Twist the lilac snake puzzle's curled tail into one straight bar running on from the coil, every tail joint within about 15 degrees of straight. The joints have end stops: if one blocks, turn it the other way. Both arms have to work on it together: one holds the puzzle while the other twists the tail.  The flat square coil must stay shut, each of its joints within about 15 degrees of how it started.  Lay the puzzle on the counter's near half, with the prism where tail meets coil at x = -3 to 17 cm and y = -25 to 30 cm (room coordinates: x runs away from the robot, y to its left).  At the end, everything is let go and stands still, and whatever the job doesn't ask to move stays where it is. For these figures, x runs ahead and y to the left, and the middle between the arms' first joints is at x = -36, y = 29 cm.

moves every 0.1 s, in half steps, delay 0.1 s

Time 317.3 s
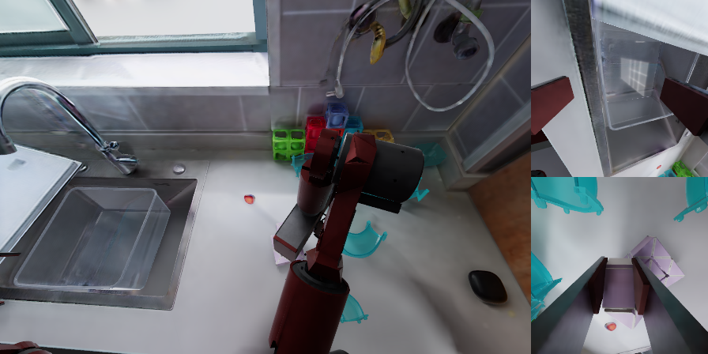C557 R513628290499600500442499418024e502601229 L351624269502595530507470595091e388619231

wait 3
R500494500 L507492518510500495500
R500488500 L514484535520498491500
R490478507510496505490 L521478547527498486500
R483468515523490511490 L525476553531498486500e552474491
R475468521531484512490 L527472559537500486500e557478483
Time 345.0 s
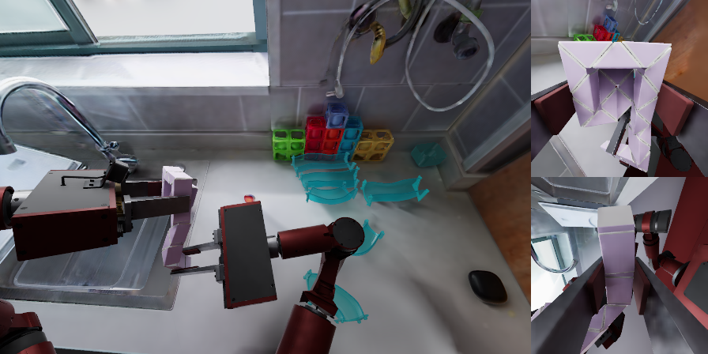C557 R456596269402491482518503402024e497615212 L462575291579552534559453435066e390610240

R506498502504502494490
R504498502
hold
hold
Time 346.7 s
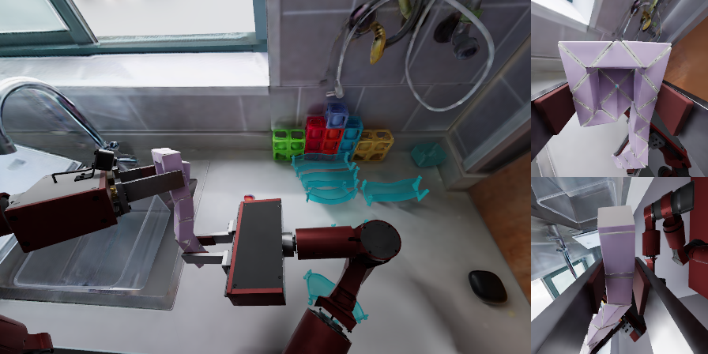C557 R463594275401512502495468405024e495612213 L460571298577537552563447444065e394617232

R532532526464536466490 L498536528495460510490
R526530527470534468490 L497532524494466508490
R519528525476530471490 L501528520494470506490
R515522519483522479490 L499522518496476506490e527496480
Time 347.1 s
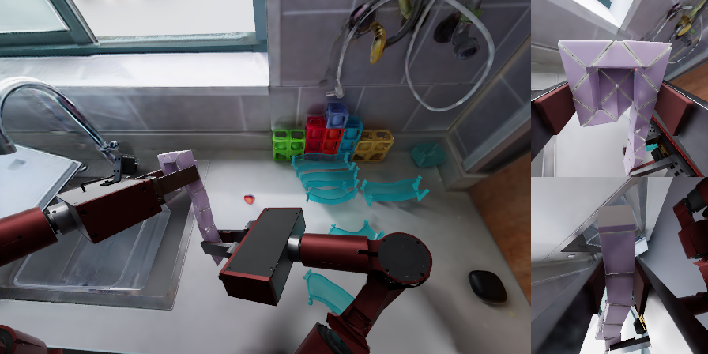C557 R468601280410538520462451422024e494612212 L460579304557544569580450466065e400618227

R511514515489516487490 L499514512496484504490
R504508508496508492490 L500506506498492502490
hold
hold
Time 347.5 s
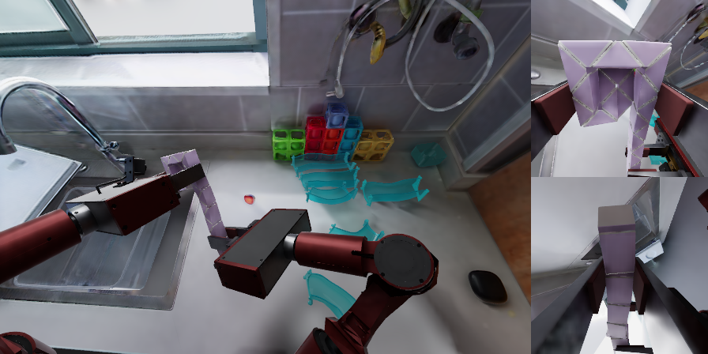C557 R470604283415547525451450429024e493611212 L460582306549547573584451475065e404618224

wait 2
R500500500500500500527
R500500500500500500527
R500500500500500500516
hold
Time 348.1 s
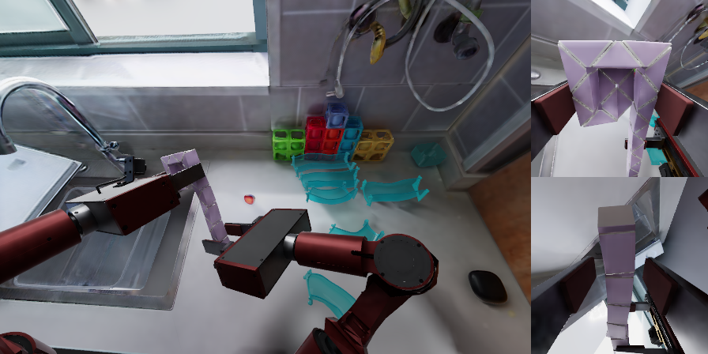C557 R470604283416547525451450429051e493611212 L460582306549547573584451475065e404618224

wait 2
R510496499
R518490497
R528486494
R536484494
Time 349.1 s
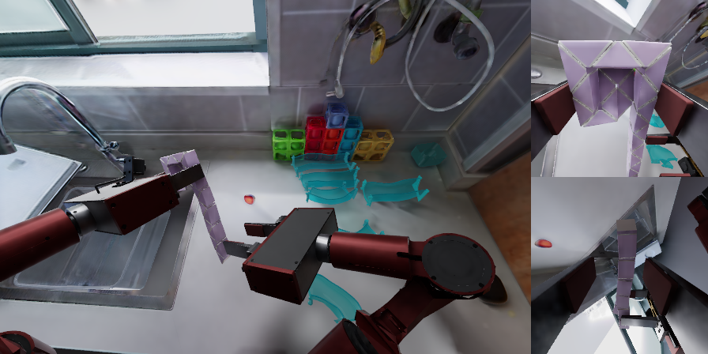C557 R482599281416548525451450429051e500611219 L460582306549549572584452475065e404616225

R569494512 L503510490489508511490
R573498516 L503510488487510511490
R571504520 L503514486487512513490
R569506524 L505520486485514515490
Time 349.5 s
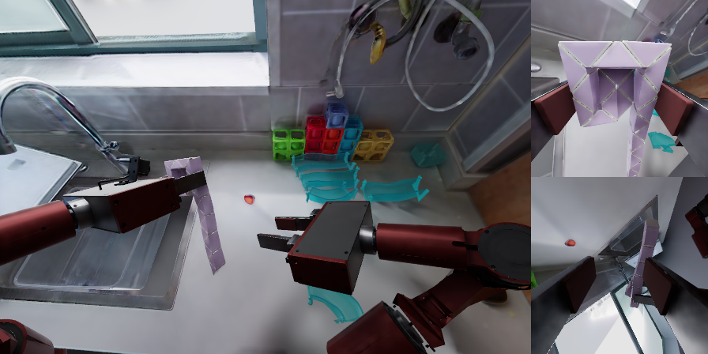C557 R497598284416548525451450429051e511610226 L460585303550559564586456473065e405612228

R563508524 L505524484483516515490
R557508523 L505528482483516517490
R545508520 L505534482483516519490
R537508516 L505538480481516521490
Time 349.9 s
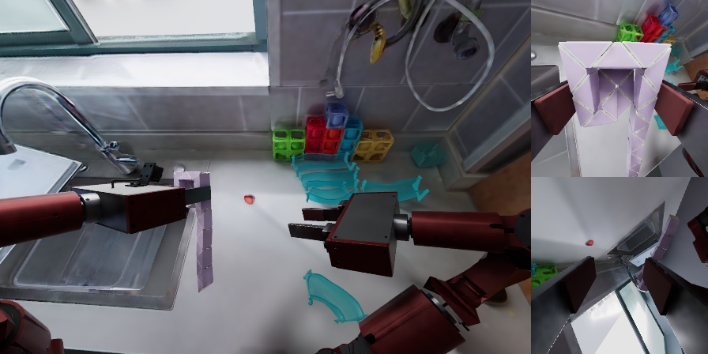C557 R510600289416548525451450429051e522610231 L462592299548574548588465467065e407606232

R519504509e526510503 L505546478481516523490
R504500504e516510497 L507548478481514525490
L505552478479512525490
L505552478479512525490
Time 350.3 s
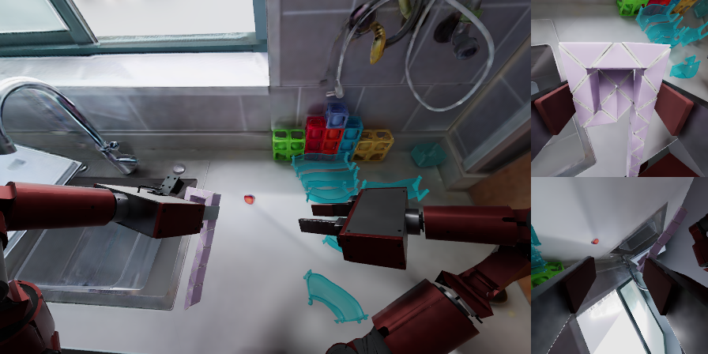C557 R513600290416547525451450429051e526610232 L463603295537587532590476463065e408602234

L505556478479510527490
L505554478481510525490
L505552480481508523490
L505552480481506523490
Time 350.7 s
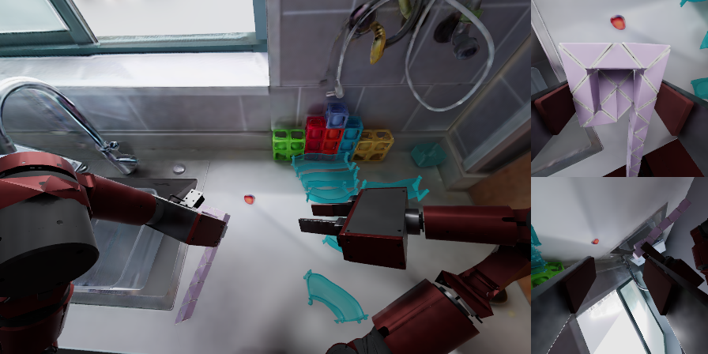C557 R513600290416547525451450429051e526611232 L464613291523596518590486459065e410598236

Re512510495 L503546482483506521490
Re512512495 L503542484485504517490
L503536486487502515490
L503530488489502511490
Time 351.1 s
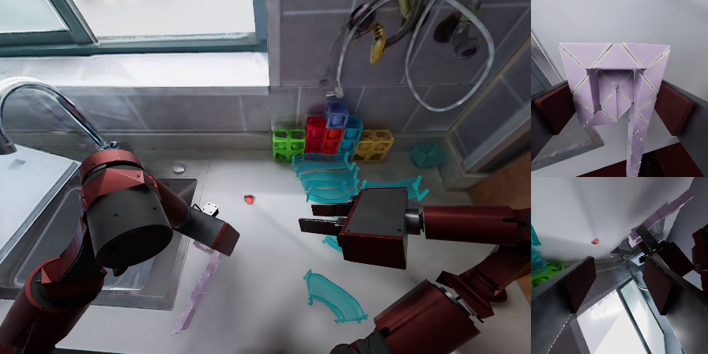C557 R513600290416547525451450429051e527612232 L464624287509599506590494458065e412594236

L504520492492502508490
L502514494494502506490
L500518496
L500522498
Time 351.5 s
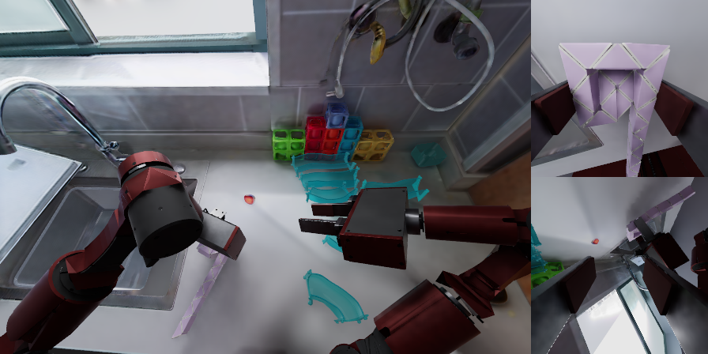C557 R513600290416547525451450429051e528612232 L465629286504600500590497457065e413592236

Re510510495 L500522498
Re512510495 L500520498
L500516498
L500514498
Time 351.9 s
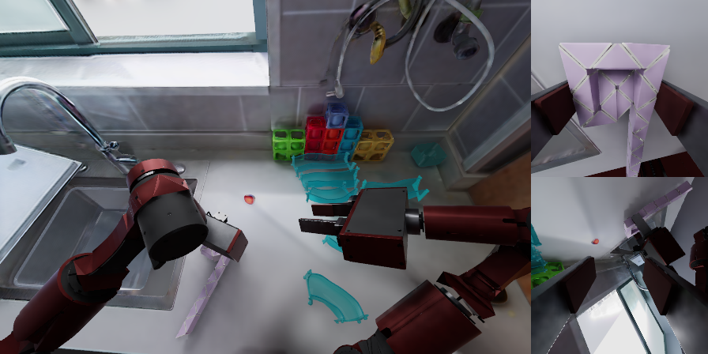C557 R513600290416547525451450429051e529613231 L465632286504600500590497457065e413593236

L500512498
L500510498
L500508500
L500506500
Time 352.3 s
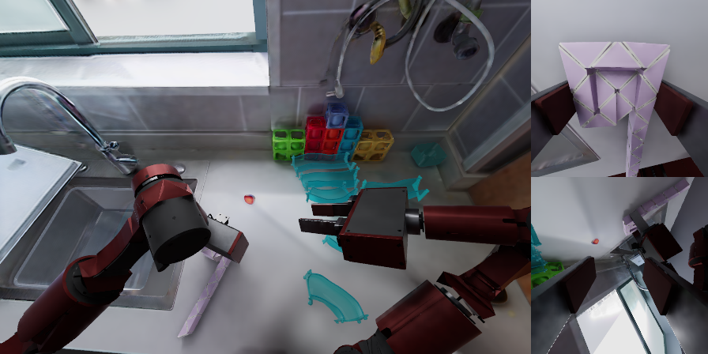C557 R513600290416547525451450429051e529613231 L465635286504600500590497457065e413594236

hold
hold
hold
hold
L500500498500500500522
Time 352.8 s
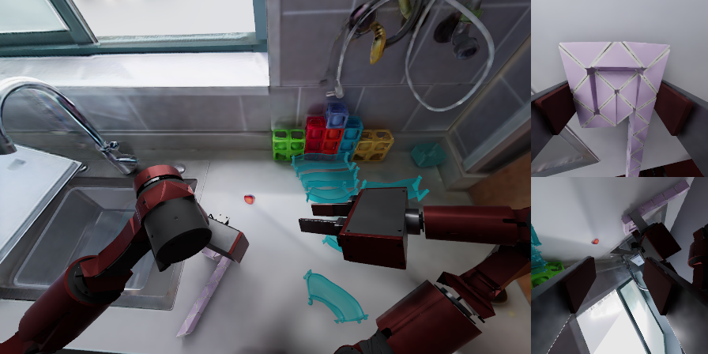C557 R513600290416547525451450429051e529613231 L465635286504600500590497457065e413594236

L500500498500500500522
L500500500500500500508
hold
hold
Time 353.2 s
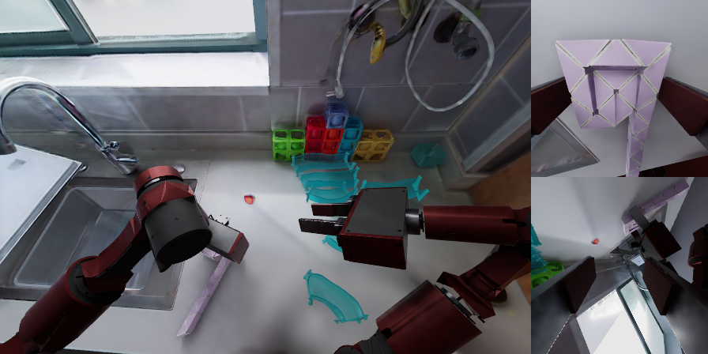C557 R513600290416547525451450429051e529613231 L465635286504600500590497457087e413594236

hold
L500484500
L500468500
L500462500
L500462500
L500474500
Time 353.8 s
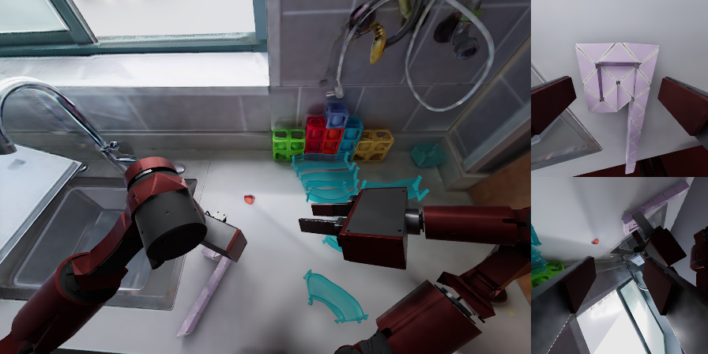C557 R513600290416547525451450429051e529613231 L465630286503600500590497457087e413592236

L500486502
L511494511500500502460
L521500521500500504460
L521502521500500504460
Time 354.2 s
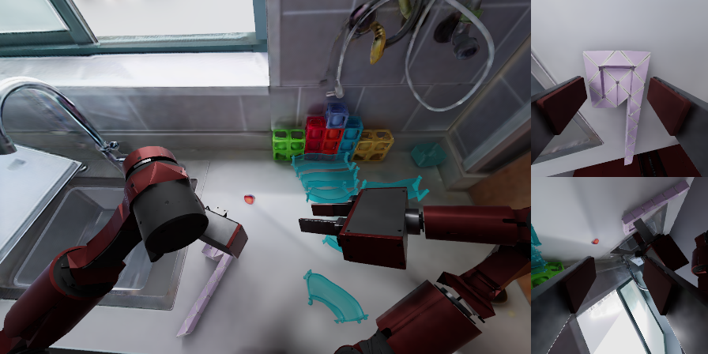C557 R513600290416547525451450429051e529613231 L467628288502600500590498456051e415587238

L519502517502500504460
L511500509502500502473
L502498504500500500488
L500506500
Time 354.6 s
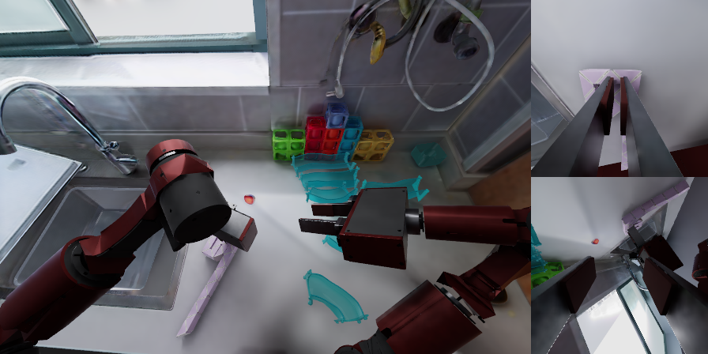C557 R513600290416547525451450429051e529613231 L469628290500600501590500456003e416582239

L500512500
L500514500
L500512500
L500510500
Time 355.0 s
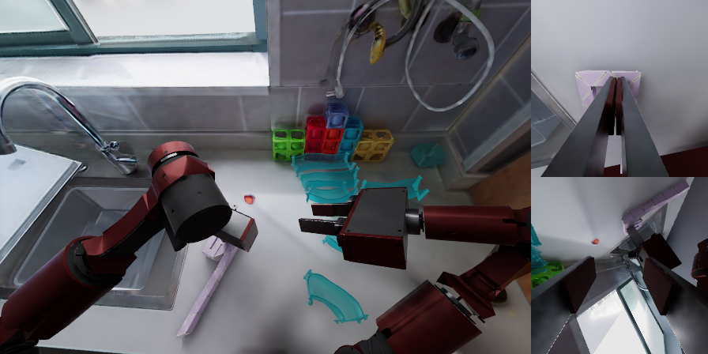C557 R513600290416547525451450429051e529613231 L470629290501600501590500456001e416582239

L500508500
L500508500e490504507
L500506500e490504509
hold
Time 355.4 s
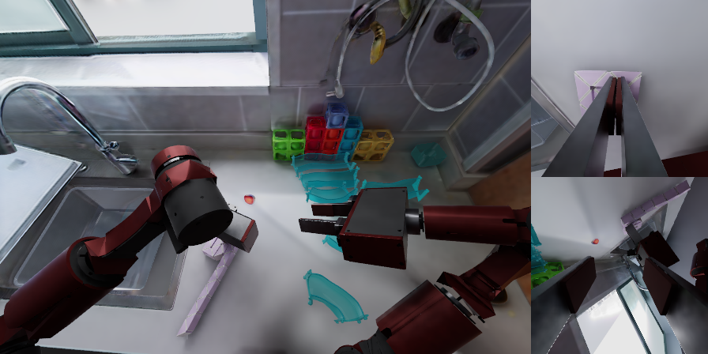C557 R513600290416547525451450429051e529613231 L470631290501600501590500456001e415583239

hold
L500492500
L500484500
L489486483
L480492467
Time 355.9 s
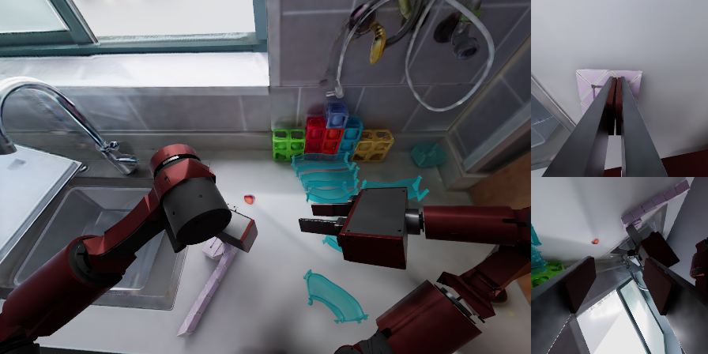C557 R513600290416547525451450429051e529613231 L469628289501600501590500456001e414585239

L480504463
L482510471
L491512484
L498514494
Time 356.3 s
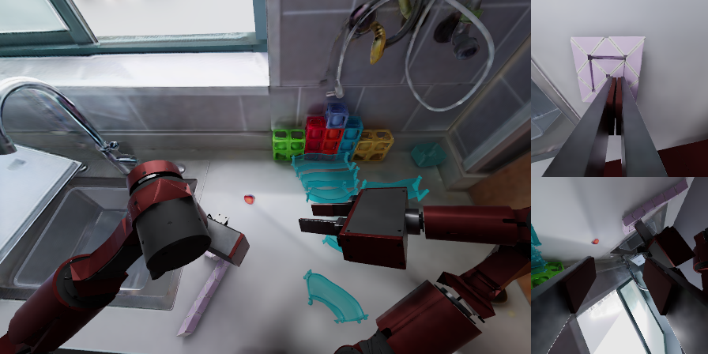C557 R513600290416547525451450429051e529613231 L465630283501600500590500456001e413592237

L500510498
L500506500
hold
L500504500
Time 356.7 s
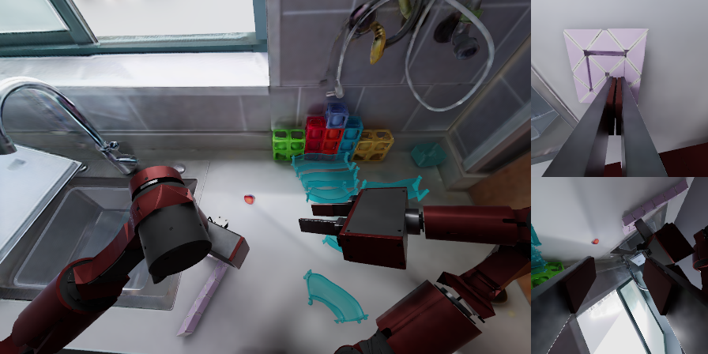C557 R513600290416547525451450429051e529613231 L465631283501600501590499456001e413593236

hold
hold
L498482500500500500540
L496464500500500498540
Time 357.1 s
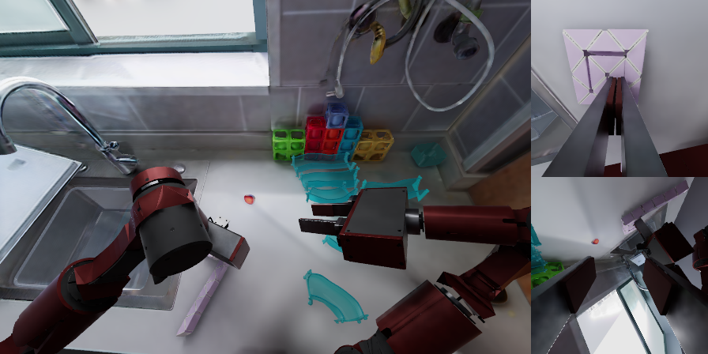C557 R513600290416547525451450429051e529613231 L465631283501600500590500456023e413592236

L490444499500500494540
L486430497500500492540
L476424495499500488533
L468424494499500484514
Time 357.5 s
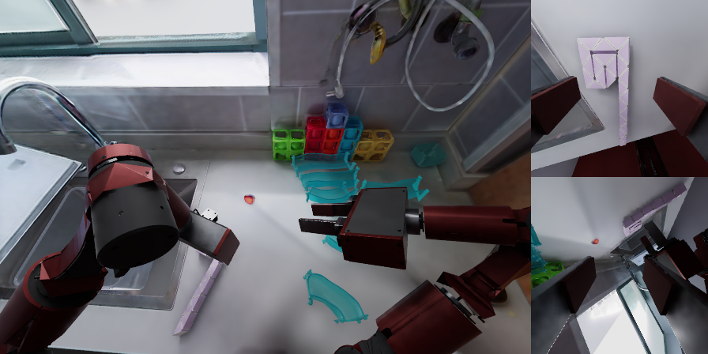C557 R513600290416547525451450429051e529613231 L462616282507600500590494457089e413590238

L470440494499500484500
L474454493499500486500
L484476497500500494500
L496496500
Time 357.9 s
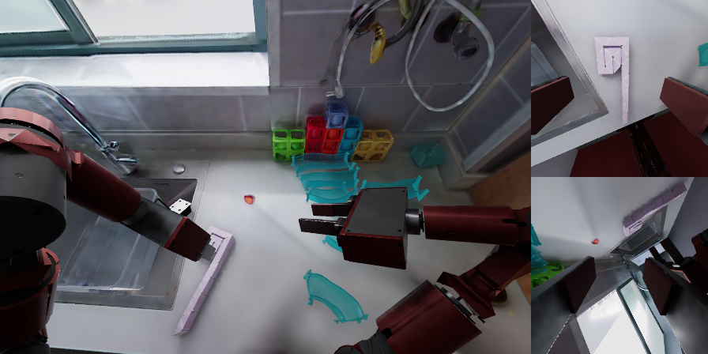C557 R513600290416547525451450429051e529613231 L456607281516599500589486457091e411590239

hold
hold
hold
hold
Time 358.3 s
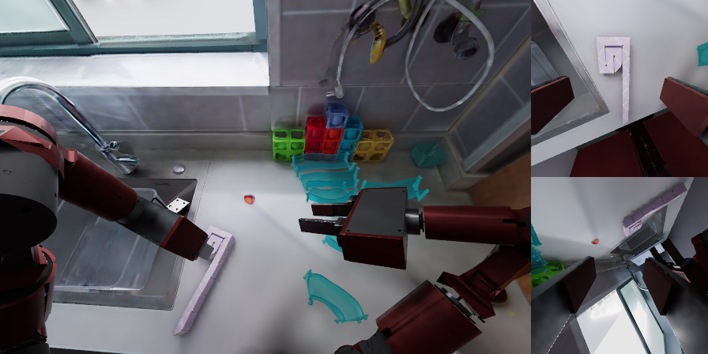C557 R513600290416547525451450429051e529613231 L456607281516599500589486457091e411590239

hold
hold
hold
hold
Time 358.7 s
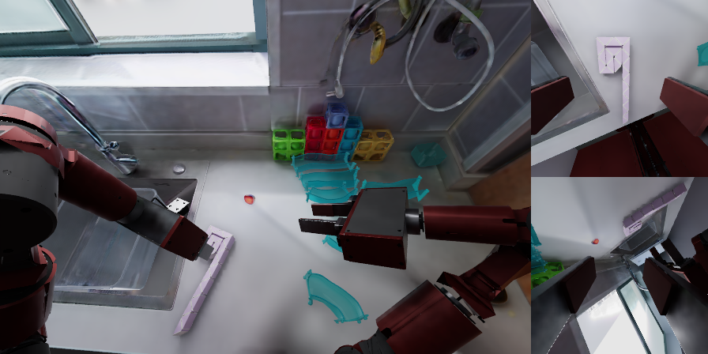C557 R513600290416547525451450429051e529613231 L456607281516599500589486457091e411590239

hold
hold
hold
hold
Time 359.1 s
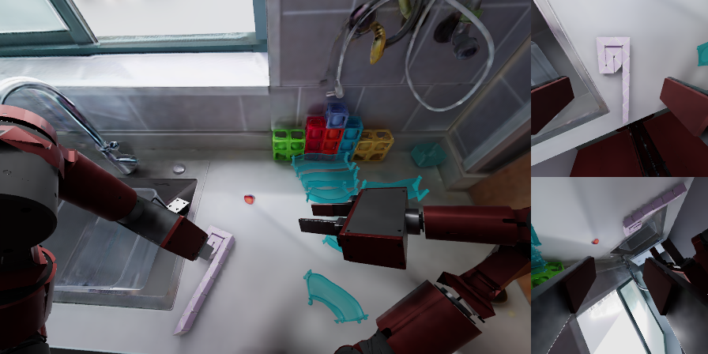C557 R513600290416547525451450429051e529613231 L456607281516599500589486457091e411590239

done
